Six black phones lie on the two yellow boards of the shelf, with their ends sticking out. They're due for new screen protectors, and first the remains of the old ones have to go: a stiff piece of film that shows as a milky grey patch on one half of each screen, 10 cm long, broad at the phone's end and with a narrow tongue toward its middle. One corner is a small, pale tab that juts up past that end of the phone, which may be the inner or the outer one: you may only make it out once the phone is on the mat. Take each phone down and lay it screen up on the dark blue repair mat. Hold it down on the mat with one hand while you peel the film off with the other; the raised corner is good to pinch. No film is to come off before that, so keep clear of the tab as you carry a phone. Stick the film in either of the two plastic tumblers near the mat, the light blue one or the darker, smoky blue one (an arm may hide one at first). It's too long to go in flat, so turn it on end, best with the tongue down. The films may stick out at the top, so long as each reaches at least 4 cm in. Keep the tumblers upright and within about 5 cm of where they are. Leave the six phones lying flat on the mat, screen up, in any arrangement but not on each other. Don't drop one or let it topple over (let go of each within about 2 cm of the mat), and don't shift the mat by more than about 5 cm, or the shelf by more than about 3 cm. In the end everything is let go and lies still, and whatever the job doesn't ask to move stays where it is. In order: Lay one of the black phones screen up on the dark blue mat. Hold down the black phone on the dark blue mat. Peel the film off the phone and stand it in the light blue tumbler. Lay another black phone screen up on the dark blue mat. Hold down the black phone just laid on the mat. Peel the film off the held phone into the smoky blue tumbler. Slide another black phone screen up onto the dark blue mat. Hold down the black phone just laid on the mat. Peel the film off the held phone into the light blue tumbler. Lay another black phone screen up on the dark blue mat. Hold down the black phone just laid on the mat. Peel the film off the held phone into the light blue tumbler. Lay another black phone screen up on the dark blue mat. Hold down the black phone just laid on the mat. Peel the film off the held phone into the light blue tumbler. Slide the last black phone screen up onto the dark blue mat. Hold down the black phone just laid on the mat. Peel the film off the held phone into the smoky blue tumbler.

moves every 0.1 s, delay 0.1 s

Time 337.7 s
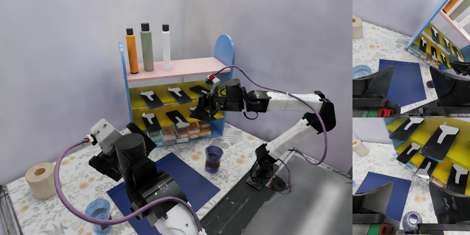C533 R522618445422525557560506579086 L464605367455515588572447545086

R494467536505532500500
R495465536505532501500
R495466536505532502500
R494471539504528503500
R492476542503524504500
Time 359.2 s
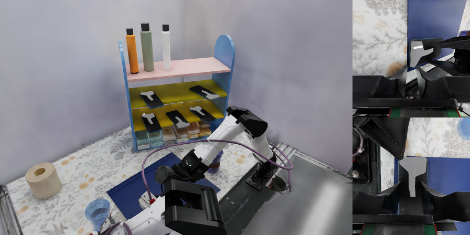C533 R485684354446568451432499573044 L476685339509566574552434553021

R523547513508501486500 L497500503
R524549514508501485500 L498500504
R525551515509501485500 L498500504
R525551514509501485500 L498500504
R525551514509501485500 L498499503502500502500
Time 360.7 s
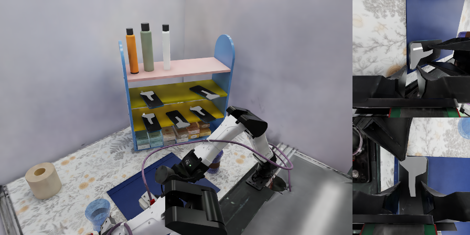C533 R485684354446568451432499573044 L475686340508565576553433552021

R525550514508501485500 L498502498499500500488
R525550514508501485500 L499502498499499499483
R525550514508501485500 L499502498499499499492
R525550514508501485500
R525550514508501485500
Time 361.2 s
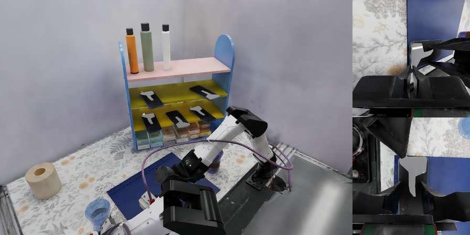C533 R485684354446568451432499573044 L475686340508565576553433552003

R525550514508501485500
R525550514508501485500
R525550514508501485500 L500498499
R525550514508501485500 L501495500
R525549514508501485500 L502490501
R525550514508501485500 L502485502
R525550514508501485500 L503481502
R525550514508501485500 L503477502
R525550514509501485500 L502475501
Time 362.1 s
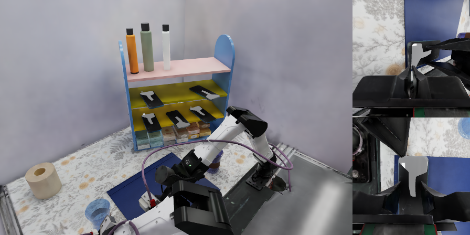C533 R485684354446568451432499573044 L475683340505565576554434552001

R525549514509501485500 L501474500
R525550514508501485500 L499474497500500497500
R525550514508501485500 L498475494500500496500
R526549513508501485500 L497477491500501497500
R525549514508501485500 L496480490500501497500
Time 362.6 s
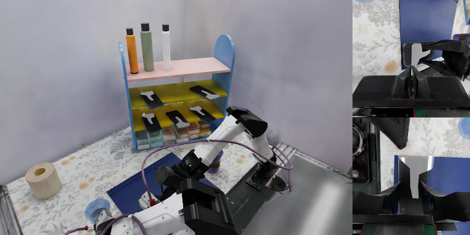C533 R485684354446568451432499573044 L472674339504565576554435553001

R525549514508501485500 L498486491499502497500
R525550514508501485500 L500490493499503498500
R525549514508501485500 L502493495498503499500
R525549514508501485500 L503494495498502499500
R525550514508501485500 L503495496498502499500
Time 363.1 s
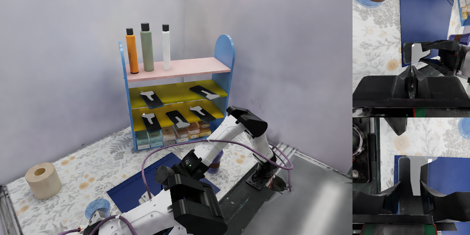C533 R485684354446568451432499573044 L471672338506563577553433551001

R525550514508501485500 L503496496497501498500
R525550514508501485500 L502496497497501498500
R525550514508501485500 L502496497497501498500
R525550514508501485500 L502497498
R525549514508501485500 L503498499
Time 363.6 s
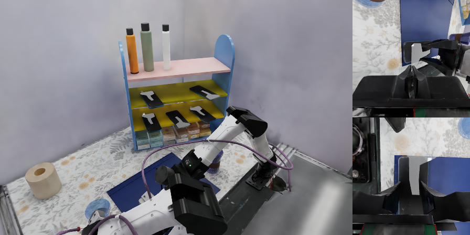C533 R485684354446568451432499573044 L471671337506565576554434552001

R525550514508501485500 L503499499
R525549514508501485500
R525550514508501485500
R525550514508501485500
R525550514508501485500
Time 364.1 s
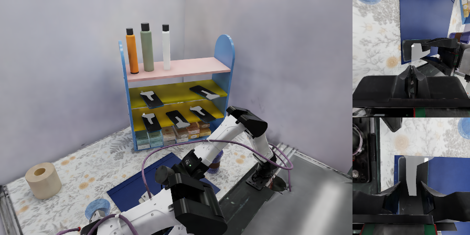C533 R485684354446568451432499573044 L472671336507565575553433553001

R525550514508501485500
R517537509506501490500 L495496497499500502500
R509525505503500494500 L491493493497500504500
R508523504503500495500 L492492493497500504500
R501508500501500499500 L486484488493500507500
R495492497499500503500 L480476484490500511500
R501481503499505504500 L472460492486501515500
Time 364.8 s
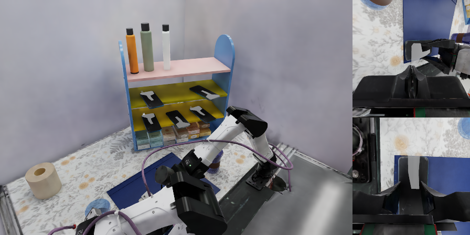C533 R485684354446568451432499573044 L468667334504569573556438555001

R507469510499509506500 L471450502484500517500
R517455524500516509500 L475447516483500516500
R523443536500522511500 L478449524482497515500
R520445540499523512512 L479463521484493513500
R516455540499522511512 L478474515485490513500
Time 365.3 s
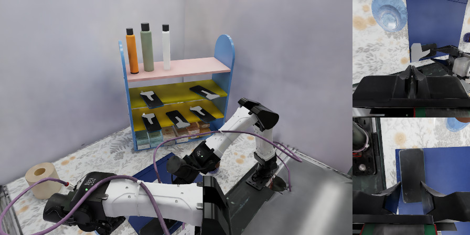C533 R492673360437565458441495580045 L459647339492581558573464559001

R514470539500521509508 L475481510487489513500
R510487532501517505500 L475486506490490512500
R511488534501516504511 L474485507491492514500
R512484536500516505511 L474486508491493515500
R517481542500518506508 L474483510490495518500
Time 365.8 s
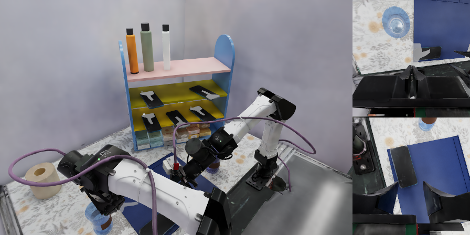C533 R498662370425559470457490590062 L456640342482588544572482567001

R513482537500516505500 L475485510493496516500
R513483538500516505510 L474486508493495517500
R514488540501517503510 L474486508493495517500
R520492547502518502507 L474484511492496519500
R516493540502516501500 L476485511494496517500
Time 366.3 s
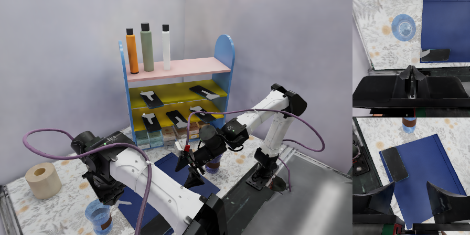C533 R504653382416551482471488595076 L453636345471590532574500567001

R516490540501516502506 L475485510494495518500
R517491541501517502506 L475485509494495518500
R521493546502518501505 L475484511493496519500
R518496539502516501500 L477485510495496517500
R518494539502516501500 L477486509494496518500
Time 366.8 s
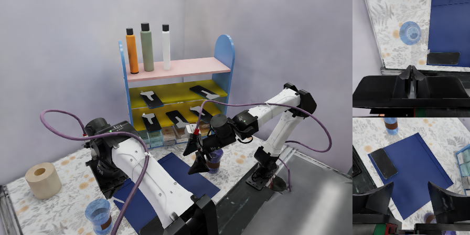C533 R511645394411545495487486598082 L449633348460589522574518565001

R519496540501517501500 L478486508494496518500
R522495546502518500500 L478484510493496520500
R518496539501516500500 L480486508495496517500
R518495539501516501500 L479486508495495518500
R519497539501516500500 L479486507494495518500
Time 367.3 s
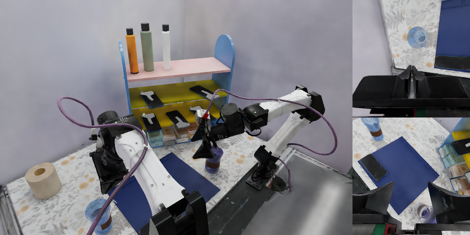C533 R517637406408539508503486599082 L446631350449585512572535560001

R522496544502518500500 L479485509493496520500
R519497537502515500500 L482487508495497517500
R519496536501515500500 L482488506495496517500
R519497538501516500500 L482489506495496518500
R521494543501518500500 L482490508494496519500
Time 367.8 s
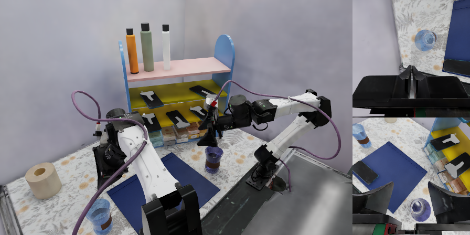C533 R524631418409534522519487597082 L443629351438579503567550555001

R518495536501515500500 L484492508496497517500
R518492535501515500500 L485496506498496515500
R518489536500515501500 L487499504499496513500
R520484541500516502500 L489503504499497511500
R516483533500514503500 L490503505500497510500
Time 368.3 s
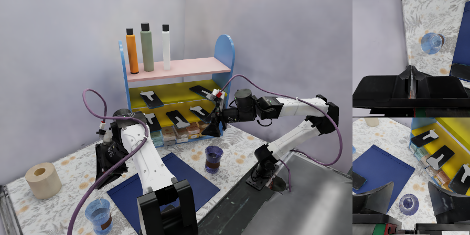C533 R532627432414532540538487592082 L441629352430571497561562550001

R516480531501512504500 L491501505502497509500
R516479530501511504500 L491499505503497508500
R520476537501513505500 L491498505503498507500
R515480530501511503500 L492498505503498507500
R514479527501509503500 L492498504502498507500
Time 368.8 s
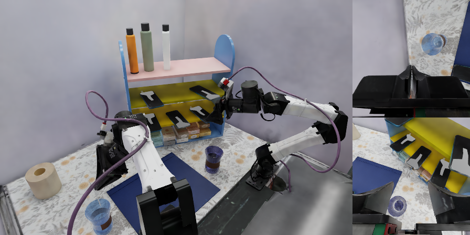C533 R540620445420525555554490583082 L441630353429570496559563550001

R513478527501508504500 L493498504502498506500
R516474533502510505500 L495497503502498505500
R513477528502509505500 L497498503502499503500
R509475526503507505500
R508473528503507506500
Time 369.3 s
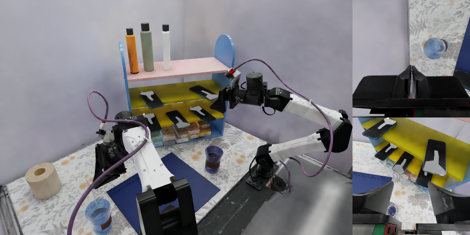C533 R547614456428521567567493574082 L439629354425566496555566552001

R510468535504509507500
R506471531504507507500
R499473532504506507500
R494475536504506507500
R494473541505508507500
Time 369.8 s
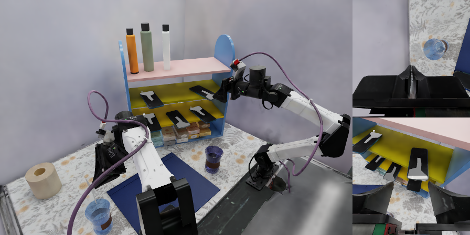C533 R552607467436516576576497565082 L438629354424565496554566553001

R486481543504506506500
R481488538503504505500
R480491531503502505500
R483495523502502504500
R488496517503502505500
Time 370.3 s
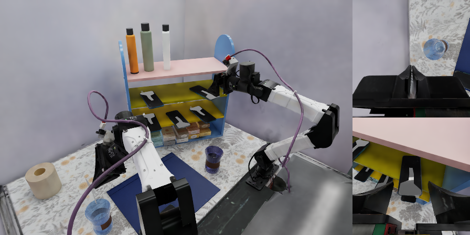C533 R546609481442517580581497559082 L438629354424565496554566553001

R492498514502502504500
R494500512502502504500
R494507511
R495512510
R496514509498502500500
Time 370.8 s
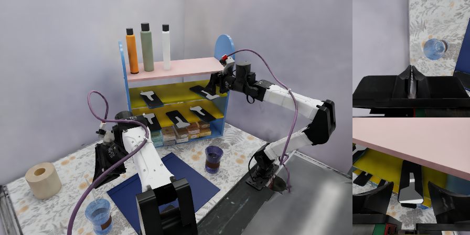C533 R544608483442514580581498559082 L438629354424565496554566553001

R497514509
R497514508
R497515508498501500500
R498512507
R498507507
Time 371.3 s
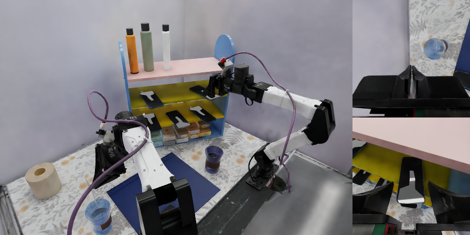C533 R544611484442516580581497559082 L439629354425565496554566552001

R499506507
R499506507
R499506507
R498506506
R498504504
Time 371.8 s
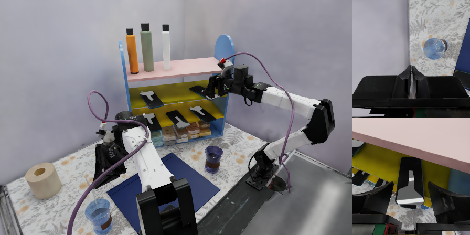C533 R544613485443516580581498558082 L439629354425566496554566552001

R499501502
hold
hold
hold
hold
